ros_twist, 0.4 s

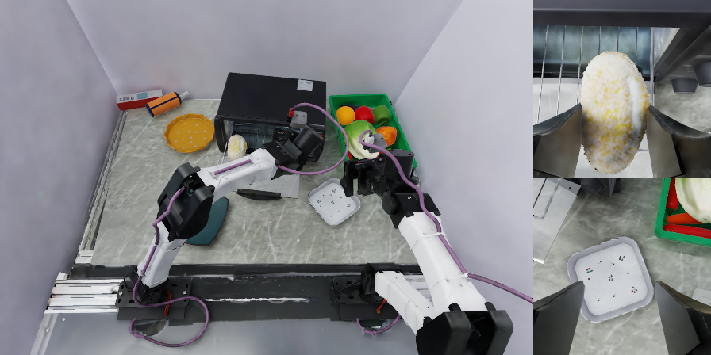R 286 -272 171, 78 21 -59, 25 -97 -1, 74. L 411 -83 137, 83 -5 -55, -9 -100 -4, 59. Camera -120 11 855, 51 -3 -86, -2 -100 2

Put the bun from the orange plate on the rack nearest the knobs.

right_twist: {linear: {x: 0.002, y: 0.000, z: 0.004}, angular: {x: 0.00, y: -0.01, z: 0.00}}
right_gripper: {position: 0.074}
left_twist: {linear: {x: 0.009, y: 0.000, z: -0.059}, angular: {x: -0.01, y: 0.00, z: 0.00}}
left_gripper: {position: 0.056}
